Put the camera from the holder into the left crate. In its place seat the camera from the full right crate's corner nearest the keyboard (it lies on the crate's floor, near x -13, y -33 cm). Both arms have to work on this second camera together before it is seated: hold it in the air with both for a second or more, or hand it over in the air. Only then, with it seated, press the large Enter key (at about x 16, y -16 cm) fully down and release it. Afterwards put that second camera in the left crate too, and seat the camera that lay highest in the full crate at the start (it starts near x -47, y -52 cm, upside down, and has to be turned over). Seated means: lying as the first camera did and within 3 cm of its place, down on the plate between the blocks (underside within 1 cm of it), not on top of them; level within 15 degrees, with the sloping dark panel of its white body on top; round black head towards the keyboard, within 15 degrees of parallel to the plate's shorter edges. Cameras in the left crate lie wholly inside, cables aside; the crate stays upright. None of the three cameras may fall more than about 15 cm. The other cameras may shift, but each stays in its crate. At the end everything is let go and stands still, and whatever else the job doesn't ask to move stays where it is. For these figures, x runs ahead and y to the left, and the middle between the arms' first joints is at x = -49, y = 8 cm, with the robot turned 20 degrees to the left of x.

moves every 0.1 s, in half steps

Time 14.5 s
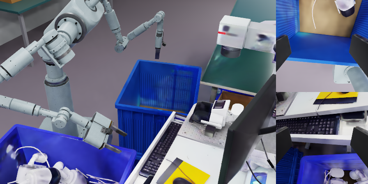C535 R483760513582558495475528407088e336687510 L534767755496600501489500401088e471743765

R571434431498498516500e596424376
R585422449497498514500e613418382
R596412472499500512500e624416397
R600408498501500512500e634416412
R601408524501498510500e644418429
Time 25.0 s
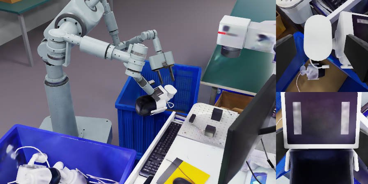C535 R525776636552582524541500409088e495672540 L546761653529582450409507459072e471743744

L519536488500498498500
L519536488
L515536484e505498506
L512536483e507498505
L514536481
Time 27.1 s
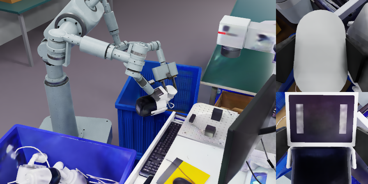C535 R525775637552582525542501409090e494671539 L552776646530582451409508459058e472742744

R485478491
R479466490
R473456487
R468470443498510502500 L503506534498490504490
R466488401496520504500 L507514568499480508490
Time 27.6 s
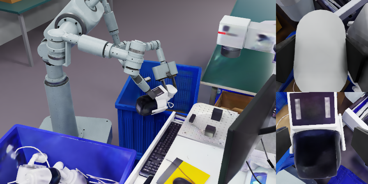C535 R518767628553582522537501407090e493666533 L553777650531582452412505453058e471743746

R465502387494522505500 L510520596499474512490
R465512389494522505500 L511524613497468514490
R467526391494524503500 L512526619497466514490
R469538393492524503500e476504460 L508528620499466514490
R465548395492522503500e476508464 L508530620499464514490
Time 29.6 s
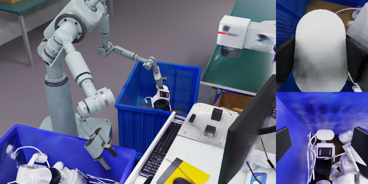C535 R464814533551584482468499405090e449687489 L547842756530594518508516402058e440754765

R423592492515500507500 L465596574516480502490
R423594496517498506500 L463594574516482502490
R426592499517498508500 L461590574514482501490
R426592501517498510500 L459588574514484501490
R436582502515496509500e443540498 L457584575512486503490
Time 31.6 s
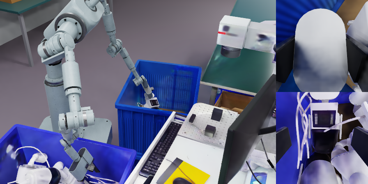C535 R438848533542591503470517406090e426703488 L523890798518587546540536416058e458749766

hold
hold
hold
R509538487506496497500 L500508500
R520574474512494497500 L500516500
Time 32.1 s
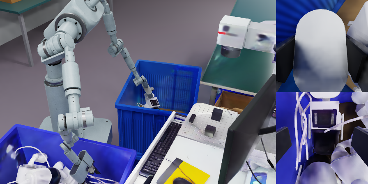C535 R439854531543590507472521406090e423706489 L523891798518587546541536416058e461748766

R521580468512494495500 L504506502500502500518
R519578472512492495500e375544512 L506496501500504500518e496502504
R519566484506496497500e373542515 L498500498500498498510
R516558480e418544526 L496502498e499500506
R514542499496504500500 L500498498
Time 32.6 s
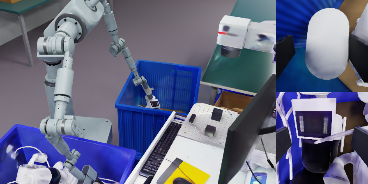C535 R445872527545588514476527407090e405717494 L523891798519587546540536416076e463748765

R515530511494502503500 L500494498
R518528514496502502500 L493484489
R519526514496502502500e494526523 L488472481
R509514509e487516513 L486486485
L489502491
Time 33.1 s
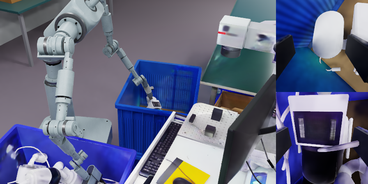C535 R449877530543590511475523406090e405722499 L523886796519587546539536416076e451752768

L495504492
L495504494
L497504494
L495504492
L498502496e497502492
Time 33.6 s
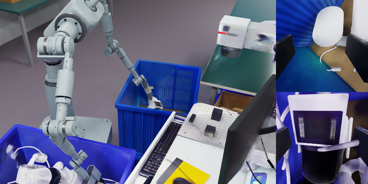C535 R449877530543590511475523406090e405722499 L522887796519587546540536416076e451752768

hold
hold
hold
hold
hold
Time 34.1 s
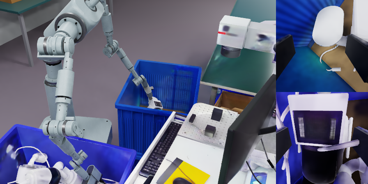C535 R449877530543590511474523406090e405723499 L522887796519587546540536416076e449752768

R504510502498502500500 L497476488
R508520503496504500500 L494450479498500502500
R509518509 L488430479
R509512509498502502500 L490414485
R507506509 L490408485
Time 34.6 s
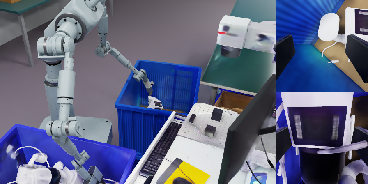C535 R450881532542590508472521406090e408725502 L522869791518587545539536415076e434755769

R509502513498500500500e505506506 L491406487
R505500512496500500500 L493404487
R503500510496502500500 L495404488
R503500508 L497448494
L498490500
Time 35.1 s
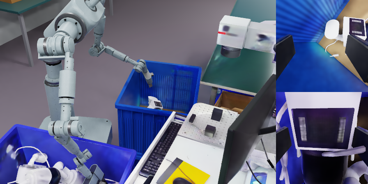C535 R451881533542591505471518406090e410726503 L520848788518587545540535415076e423755769

hold
hold
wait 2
R504502502492502503500
R506504503486504505500
R509504507488504505500
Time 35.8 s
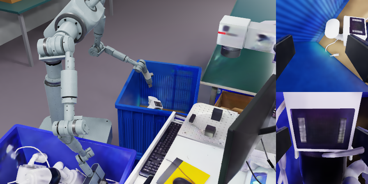C535 R451882533539592498468511406090e414727504 L520849788518587545540535415076e423755769

R507506505490504505500
R506512501494502503500
R508518497
R505520493
R503518494
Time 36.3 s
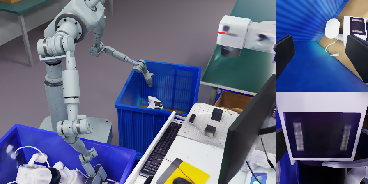C535 R453885533538592494467507406090e417730508 L520849788518587545540535415076e423755769

R502512498
R500506500
R500502500502500500471
R500500498502500500471
R498498498500500500473
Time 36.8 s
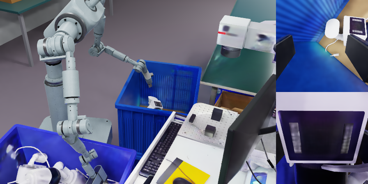C535 R453887532538592495468508406088e417730508 L520849788518587545540535415076e423755769

R500498500500500500473
R500484500500500500473
R500468500
R502450498
R502436498
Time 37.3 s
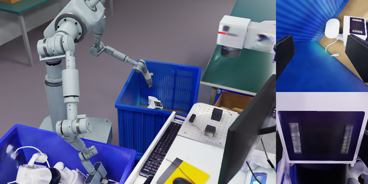C535 R454878534538592495467509406088e418724502 L520849788518587545540535415076e423755769

R504412498
R506394495500500500490
R503384494502502502490
R504380496504504502490
R499378494506506503490
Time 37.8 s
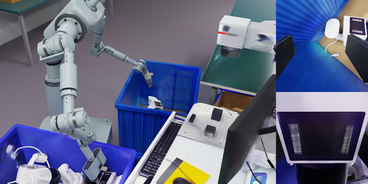C535 R454849534537593497465511407088e419703487 L520849788518587545540535415076e423755769

R497380492507506507490
R493380489505504510490
R491380487503504510490
R493394489503504512490
R497404490503502510490
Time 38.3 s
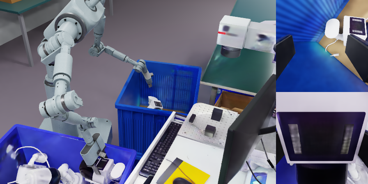C535 R451819531527596500461510409088e415677477 L520849788518587545540535415076e423755769

R505416491503502508490
R509424493503502508490
R518430496503502506490 L514476460496512500495
R522436498505500506490 L530452423492524501495
R530438503507500505490 L535444406490528501500
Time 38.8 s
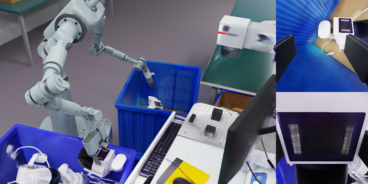C535 R453800530519598503460510409088e407661474 L524842778522589540529533410072e423756768

R541440504506500503490e484468500 L535440404490530501500
R556438513506496501490e492478499 L534438402488530499500
R570432517506492501490 L532436402488530499500
R580428534508488499490 L533436404490530499500
R585426548508484497490 L533436404490530499500
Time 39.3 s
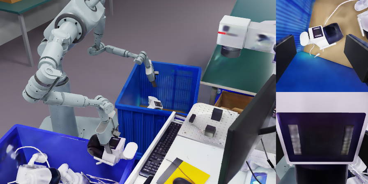C535 R467784534515598509465514407088e406657474 L531827755530592524504524403072e425756766

R583440564508480495490 L530434402488532497500
R582452580505476493490 L528432403488532497500
R575466591504474496490 L527432405490532497500
R572478599504472496490e623510524 L529430405489532495500
R567490604499472494490e632508537 L525430405489532495500
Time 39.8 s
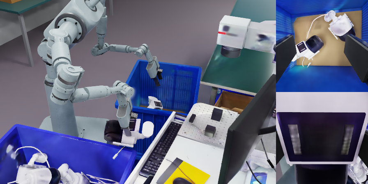C535 R489773556516597518487520403088e429662477 L539809728537593504474514405072e434756764

R565494604497474494490 L525428405489532495500
R559500611497474494490 L523428405489532495500
R557502611497474494490 L523426405489532495500
R553504611497476494490 L521426403489532495500
R551506611495478492490 L519426404489532493500
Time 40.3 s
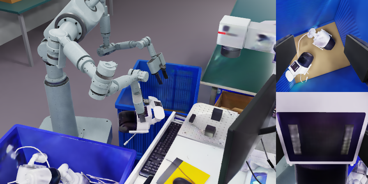C535 R505773584517597518511516402088e461668493 L544790702538591483446507416072e447753760

R550506614495478492490e604514594 L517426404489532493500
R550506614495478492490e594512599 L515428404489534493500
R550506614493480491490 L512430402491534491500
R546506616493482491490 L508430403491532491500
R542506614493482491490 L504434399491534491500
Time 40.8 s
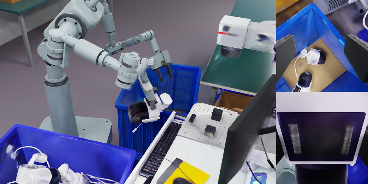C535 R520775617523596515532508405088e486673523 L546769673535585461420505440072e463748753

R541506612493482489490 L502440397493534491500
R536504601493486489490 L495454408495530492500
R529502590493488491490 L492462418495526494500
R513502551496492496490 L496480456498514496500
R501500514 L501494490
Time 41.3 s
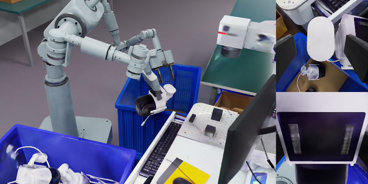C535 R527776638528595513542500409088e495676545 L545758653530581449409507458072e472743746

hold
hold
hold
hold
hold
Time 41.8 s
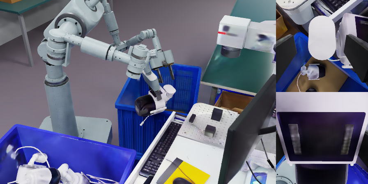C535 R527776638528595512542500409088e495676545 L546759653530581450409508458072e472743746

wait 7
L503514494
L507530485502500496500
L506536483
L506536483502500496500
L510536483
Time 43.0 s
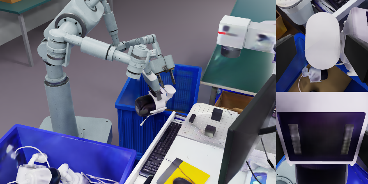C535 R527776638528595512542500409088e495676545 L548767650533581451410511458072e470744746

L512536481
L514534479
L514534479
L507520489500500500460
L502506498500500502460
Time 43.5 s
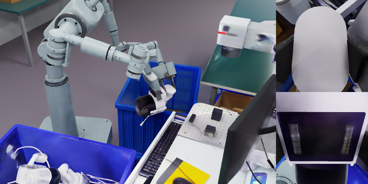C535 R527776638528595512542500409088e495676545 L550775646532581451410511458058e470744744

L502502498500500500473
L502500498500500500473
L500502500500500500473
hold
Le509496507
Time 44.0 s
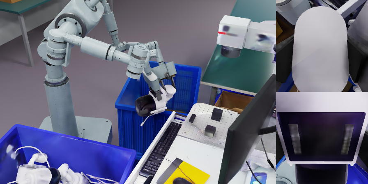C535 R528776637528595512541499409088e495676545 L550775645532581451410511458058e470743744

Le509496507
hold
hold
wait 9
R500500500500500500514
R498502500
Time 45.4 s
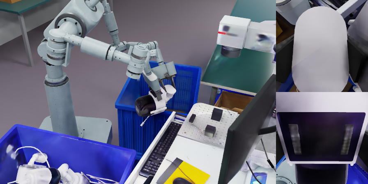C535 R528776637528595512541499409088e495676544 L550775645532581451410511458058e471743745

R496502498507500489500
R491504495512500477500
R487508491510500475500
R487508493510500475500
R485506495512498475500
